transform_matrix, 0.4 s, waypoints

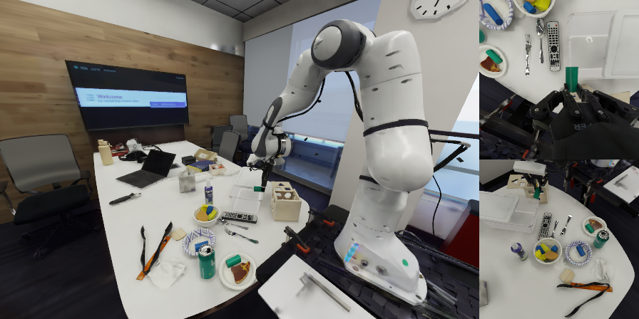R 476 -64 199, 7 5 -100, 59 -81 0, 27. Camera -32 574 650, 70 -63 -34, -66 -75 2
matrix: 0.806 0.589 0.067 0.476 0.587 -0.808 0.048 -0.064 0.082 0.000 -0.997 0.199; gripper: 0.027

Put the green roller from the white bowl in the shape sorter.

matrix: 0.982 0.187 0.037 0.414 0.190 -0.977 -0.100 -0.176 0.017 0.105 -0.994 0.204; gripper: 0.000
